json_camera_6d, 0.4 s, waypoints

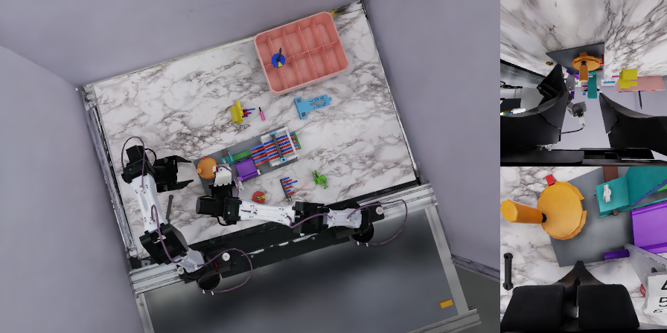R -118 85 1430, -23 -50 83, 97 -15 18, 0. L -224 19 1347, 49 -3 87, -13 -99 4, 60. Camera 1462, 0 -5 -100
{"right": {"position": [-0.118, 0.085, 1.430], "rotation": [-0.031, -0.852, -0.522, 0.972, -0.147, 0.183], "gripper": 0.000}, "left": {"position": [-0.224, 0.019, 1.347], "rotation": [-0.859, 0.139, 0.492, -0.135, -0.990, 0.044], "gripper": 0.060}}

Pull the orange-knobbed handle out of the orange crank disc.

{"right": {"position": [-0.118, 0.085, 1.430], "rotation": [-0.031, -0.852, -0.522, 0.972, -0.147, 0.182], "gripper": 0.000}, "left": {"position": [-0.221, 0.016, 1.351], "rotation": [-0.855, 0.142, 0.499, -0.136, -0.989, 0.050], "gripper": 0.051}}
